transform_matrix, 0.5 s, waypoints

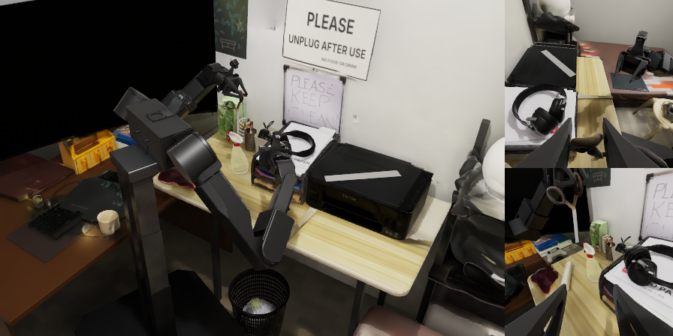R 373 -88 327, 31 95 -11, 94 -32 -10, 48. L 435 154 434, 22 -91 -35, -95 -28 12, 31. Camera -548 -1258 1255, 49 67 -56, 81 -59 0
right matrix: 0.130 0.943 0.307 0.373 0.068 -0.318 0.946 -0.088 0.989 -0.101 -0.106 0.327; gripper: 0.048
left matrix: 0.210 -0.952 0.224 0.435 -0.305 -0.281 -0.910 0.154 0.929 0.123 -0.350 0.434; gripper: 0.031

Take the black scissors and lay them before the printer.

right matrix: -0.006 0.987 0.162 0.351 -0.096 -0.161 0.982 -0.029 0.995 -0.010 0.096 0.340; gripper: 0.049
left matrix: -0.003 -0.986 -0.167 0.377 -0.278 0.161 -0.947 0.050 0.961 0.044 -0.275 0.426; gripper: 0.000
